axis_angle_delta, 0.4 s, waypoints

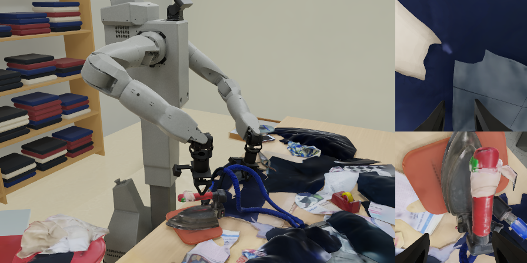R 376 -590 199, -7 19 -98, -38 90 20, 65. L 495 -139 29, -15 -8 -99, -47 88 0, 29. Base. Camera 684 -1800 881, -24 91 -34, 97 25 0

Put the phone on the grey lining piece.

right position: 0.0 0.0 0.0; rotation: -0.42 0.49 0.76 0.1; gripper: 6.5
left position: -0.9 0.1 1.0; rotation: 0.36 -0.02 -0.93 0.7; gripper: 7.1
base: 0.0 0.0 0.0
